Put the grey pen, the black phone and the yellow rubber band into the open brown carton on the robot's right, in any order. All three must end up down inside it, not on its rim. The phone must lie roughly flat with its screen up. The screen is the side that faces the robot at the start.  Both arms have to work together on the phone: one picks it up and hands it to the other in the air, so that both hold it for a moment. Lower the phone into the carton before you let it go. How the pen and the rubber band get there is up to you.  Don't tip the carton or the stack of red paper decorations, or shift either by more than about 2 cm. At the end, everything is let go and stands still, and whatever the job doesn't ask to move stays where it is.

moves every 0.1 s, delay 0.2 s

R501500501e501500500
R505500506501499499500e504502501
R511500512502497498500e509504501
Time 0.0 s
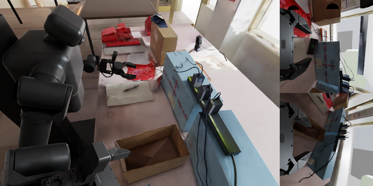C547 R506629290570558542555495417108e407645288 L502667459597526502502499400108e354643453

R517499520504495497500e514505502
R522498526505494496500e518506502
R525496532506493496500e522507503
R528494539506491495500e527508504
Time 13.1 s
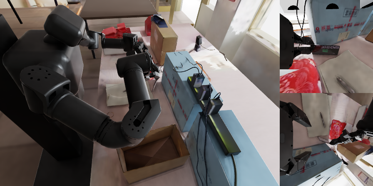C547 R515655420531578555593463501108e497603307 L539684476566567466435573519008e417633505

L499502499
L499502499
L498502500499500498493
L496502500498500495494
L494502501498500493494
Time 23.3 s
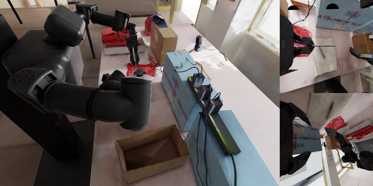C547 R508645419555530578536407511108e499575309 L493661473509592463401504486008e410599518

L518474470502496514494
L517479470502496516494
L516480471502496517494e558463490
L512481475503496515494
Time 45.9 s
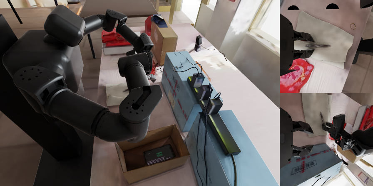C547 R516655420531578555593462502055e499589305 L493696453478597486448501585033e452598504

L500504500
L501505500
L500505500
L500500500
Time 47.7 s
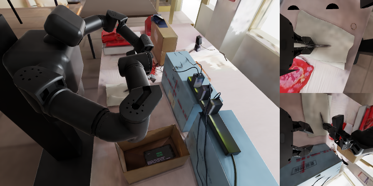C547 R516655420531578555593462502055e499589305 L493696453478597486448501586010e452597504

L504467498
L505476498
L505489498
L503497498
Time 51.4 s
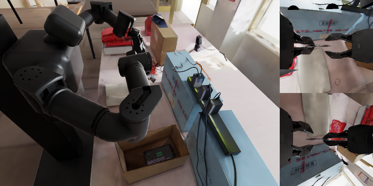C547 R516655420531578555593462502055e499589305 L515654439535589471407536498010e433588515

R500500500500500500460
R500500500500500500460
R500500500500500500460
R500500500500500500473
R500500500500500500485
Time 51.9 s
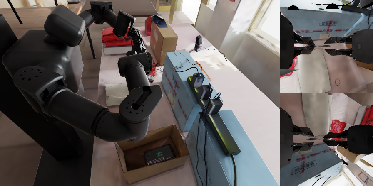C547 R516655420531578555593462502013e499589305 L515654439536589472407537498010e433588515

R499500500500500500491
R499500500500500500491
R499500500500500500491
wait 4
L500500500500500499536
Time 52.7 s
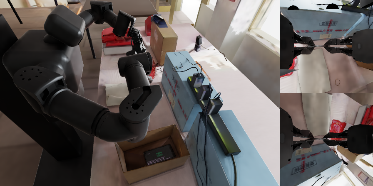C547 R516655420531578555593462501010e499589305 L515654439536589471407537498010e433588515

L500500500500500499536
L500500500500500500530
L499500499500500501513
hold
hold
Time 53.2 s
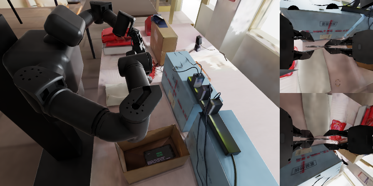C547 R515655420531578555593462502010e499589305 L515654439536589472407537498043e433588515

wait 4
L497495506
L494490512
L492482519
L490478522
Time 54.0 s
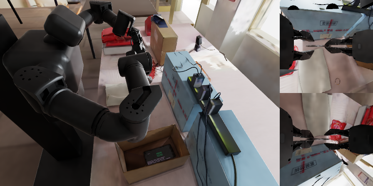C547 R515655420531578555593462502010e499589305 L514653441535589472407536498043e430588516

L489474530
L487472535
L489464533
L491458528
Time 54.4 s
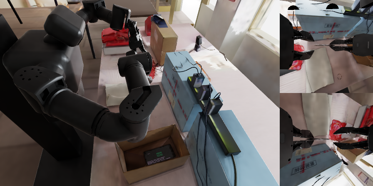C547 R515655420531578555593462502010e499589305 L508643453535589471407536498043e419587519

L498472516
L502489506
hold
hold
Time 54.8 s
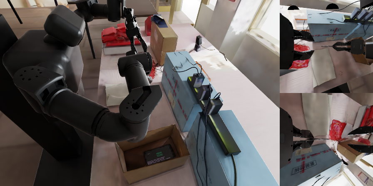C547 R515655420531578555593462502010e498589305 L506633460536589472407537498043e412587520

R502501496500501501491e499500496
R507502486500504501491e496498489
R515504472499508502491e493495480
R519506457498511504491e488492471
R523505445498514504491e483490463
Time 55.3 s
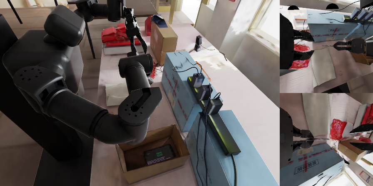C547 R518656414532579553593464497010e496588300 L506633460536589472407537498043e412587520

R524504435498517505491e477490457
R521504428499520506491e470491453
R517503423501523507491e463492451
R510502421503525509491e456494450
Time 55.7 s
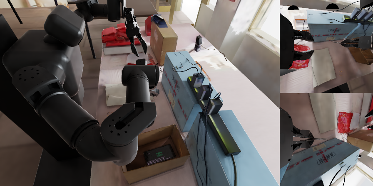C547 R527658385537583542592473471010e485585282 L506633460536589472407537498043e412587520

R504501423505526509491e450497453
R498500428506526509491e445501457
R491500434508527510491e442506463
R486499443510526509491e439510469
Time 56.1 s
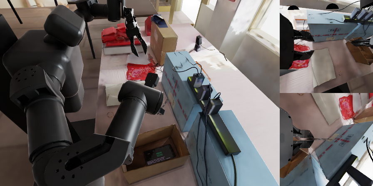C547 R528659358539586534581487442010e468584267 L506632460536589472407537498043e412587520

R482499452512525509491e438513475
R479500461513524509491e440515482
R480499471513522508491e445519488
R482498480513519507491e451519494
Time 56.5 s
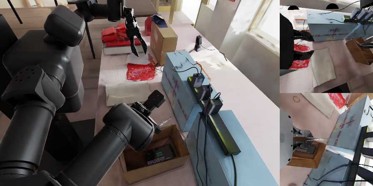C547 R519659337539585534552510415010e442589256 L506632460536589472407537498043e412587520

R485498486512516505491e457518498
R487498490511513504491e464516500
R490498495508510503491e474512501
R495498498505506502491e486507501
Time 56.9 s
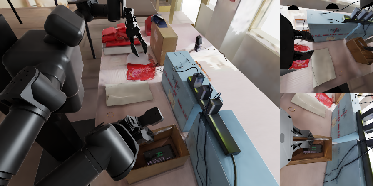C547 R513658331541582539531527409010e427595254 L506632460536589472407537498043e412587520

R497499501502502501491e495503501
hold
hold
hold
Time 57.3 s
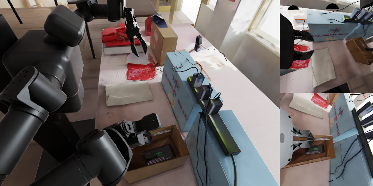C547 R513658331541582540528530409010e423597255 L506632460536589472407537498043e412587520

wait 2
R501506500
R501512500
R500516501
R500515500
R499515500
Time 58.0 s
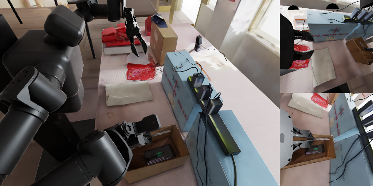C547 R513662331542581540528530409010e423597255 L506632460536589472407537498043e412587520

R500515500
R499516501
R499517501
R499517500
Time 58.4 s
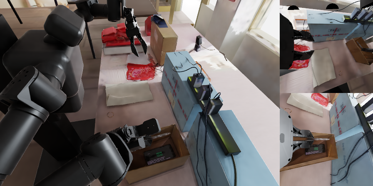C547 R514668331542581540528530409010e424598255 L506632460536589472407537498043e412587520

R499517500
R499512500
R499512500
R500514500
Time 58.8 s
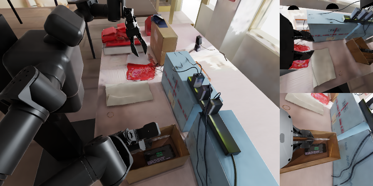C547 R514672331542581540528531409010e425598255 L506632460536589472407537498043e412587520

R499517500
R499517501
R499517500
R499517500
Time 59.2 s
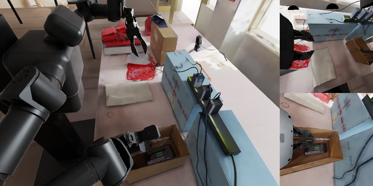C547 R515678331542581540528531409010e426598255 L506632460536589472407537498043e412587520

R498512500
R498512500
R500514500
R499517500
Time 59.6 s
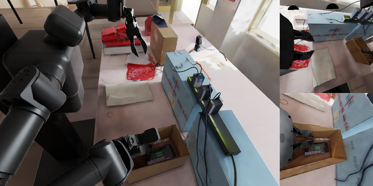C547 R515682332542581540528531409010e428597255 L506632460536589472407537498043e412587520

R499517500
R499518500
R499518500
R498512500
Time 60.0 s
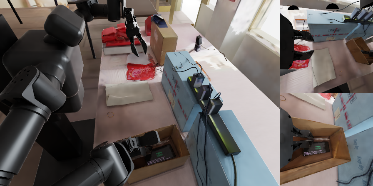C547 R516689332542581540528531409010e431597255 L506632460536589472407537498043e412587520

R497506499500499501514
R499502499500500500511
R499502499500500500509
R499502500
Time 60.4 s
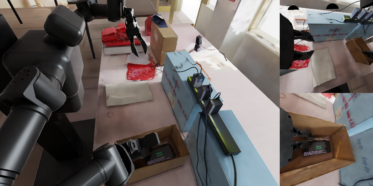C547 R515691332542581541528531409017e433597255 L506632460536589472407537498043e412587520

R498502500
hold
hold
hold
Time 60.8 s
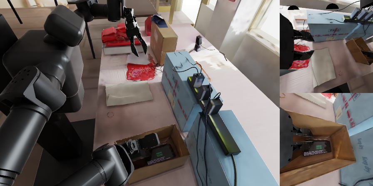C547 R514691332541582541528531409019e431597255 L506632460536589472407537498043e412587520

hold
R501489499
R501477498
R504462497
R506454497
R507450497
R507450497
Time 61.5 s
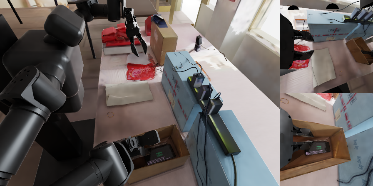C547 R514678331540582541528532409019e427597254 L506633460536589472407537498043e412587520

R506450496500500498517
R506450496499500498517
R506469497499500498513
R506487499500500498505
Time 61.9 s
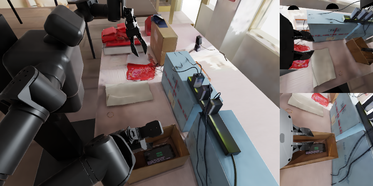C547 R515660329540582540528531409033e425597254 L506633460536589472407537498043e412587520

R502498500
R501498501
R501498501
R501498500
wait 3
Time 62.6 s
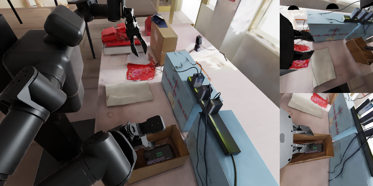C547 R516658329541582540528531409036e426596254 L506633460536589472407537498043e412587520

hold
R500500502e501500500
R501499508500499500500e507497500
R503499518500497500500e517493499
R502500527500495501500e527490500
R499502534499494502500e535488502
R497504541499493503500e542486505
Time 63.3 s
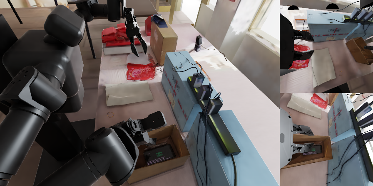C547 R517657335540581542531531410036e432594255 L506633460536589472407537498043e412587520

R493506547498492504500e549484509
R489510550498492505500e553483514
R482513553497492506500e556484520
R475517554496492507500e559485527
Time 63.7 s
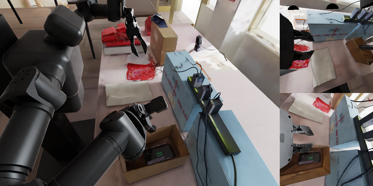C547 R516658354533584544538531413036e450588258 L506633460536589472407537498043e412587520

R469519553495491507500e559485534
R464522548493492508500e557487540
R458526543492492508500e555490547
R452529537491492508500e550493552
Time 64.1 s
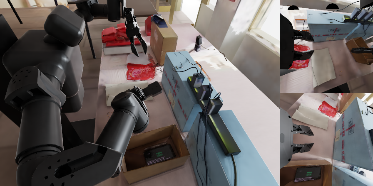C547 R506664375520589541543529415036e473582271 L506633460536589472407537498043e412587520

R448530530489493508500e545496556
R447530523488493507500e539498560
R446529515488493506500e532500561
R449527507487494505500e525502559
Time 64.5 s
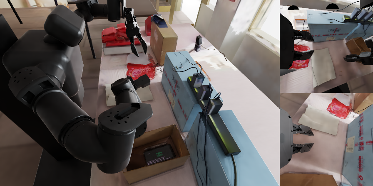C547 R485677389507596527548521415036e493580295 L506633460536589472407537498043e412587520

R452525502487494504500e519505557
R456522499488494503500e514506553
R461519495489495502500e509506548
R468515493491496501500e505505541
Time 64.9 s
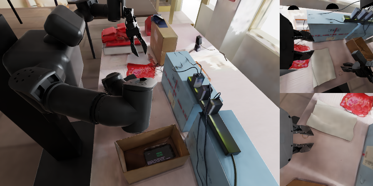C547 R469685390501599512553510416036e500580314 L506633460536589472407537498043e412587520

R474512492492496500500e502504533
R481509493494497500500e501504525
R488506495496498501500e500503514
R495503497e500502505
